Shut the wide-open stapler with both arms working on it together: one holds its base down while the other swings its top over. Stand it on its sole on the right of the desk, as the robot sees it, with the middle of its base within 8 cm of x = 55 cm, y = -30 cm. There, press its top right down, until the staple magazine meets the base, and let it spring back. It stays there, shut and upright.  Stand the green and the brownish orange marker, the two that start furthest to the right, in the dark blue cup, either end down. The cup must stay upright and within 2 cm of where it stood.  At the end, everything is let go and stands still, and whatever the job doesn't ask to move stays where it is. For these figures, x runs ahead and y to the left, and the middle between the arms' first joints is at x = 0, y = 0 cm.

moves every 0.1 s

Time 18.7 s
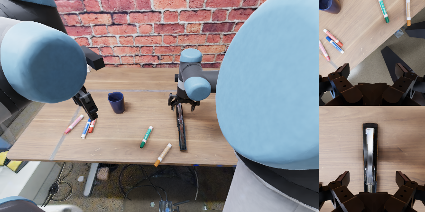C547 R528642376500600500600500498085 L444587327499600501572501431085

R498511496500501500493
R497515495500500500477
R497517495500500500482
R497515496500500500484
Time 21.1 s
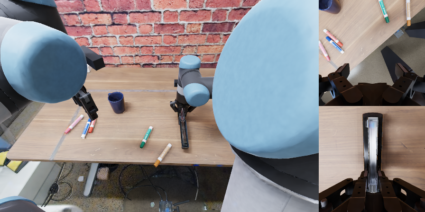C547 R528647373500600499600500498014 L444587327499600501572501431085

R510473503
R507482502
R504489502
R502493502
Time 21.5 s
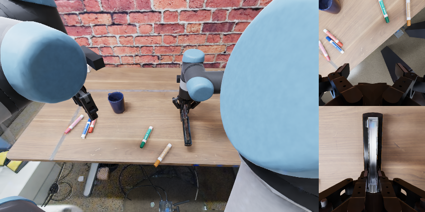C547 R530642373500600499600500498014 L444587327499600501572501431085

R500497502
R499499501
hold
R499502500
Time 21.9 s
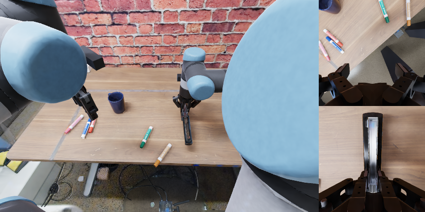C547 R531641374500600500600500498014 L444587327499600501572501431085

R499503500
R499503500
R499503499
R499503499
R500502499
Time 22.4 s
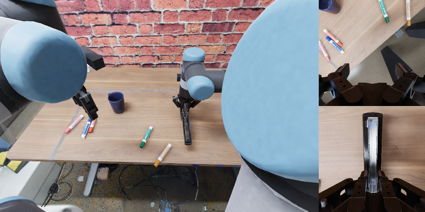C547 R530641374500600500600500498014 L444587327499600501572501431085

R500502499
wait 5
R502500500
R506500501500498500490
R512501502500494500490
R520502503501490500490
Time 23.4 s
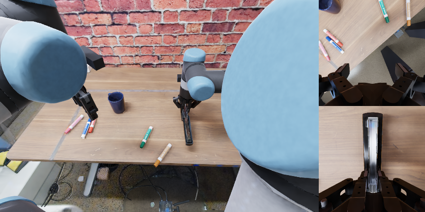C547 R531642374500600499600500500014 L444587327499600501572501431085

R529503505501486500490
R538505506501482500490
R545505507501479500490
R552506507500475500490
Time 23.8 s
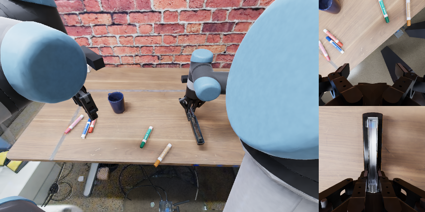C547 R539643375500600500599500514014 L444587327499600501572501431085

R557506506500473500490
R561507505500471500490
R564508503500470500490
R565508501500469500490
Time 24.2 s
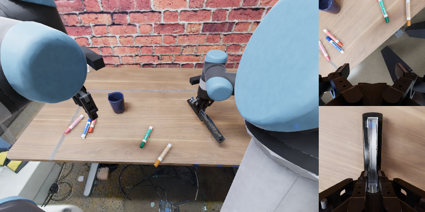C547 R553645376500600499593500537014 L444587327499600501572501431085

R565508499500469500490
R564508497500469500490
R562508496501470500490
R559508495501471500490
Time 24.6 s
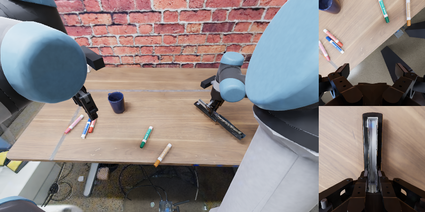C547 R568647376500600499581500559014 L444587327499600501572501431085

R554507494501474500490
R548506494500476500490
R541505494500480500490
R534504495500484500490
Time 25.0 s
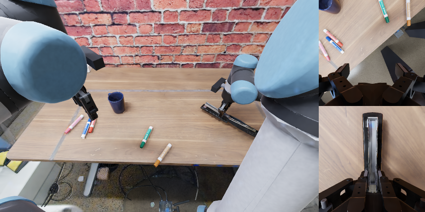C547 R580648375500600500567500574014 L444587327499600501572501431085

R525503496500488500490
R517502497500492500490
R510501498500496500490
R506500499
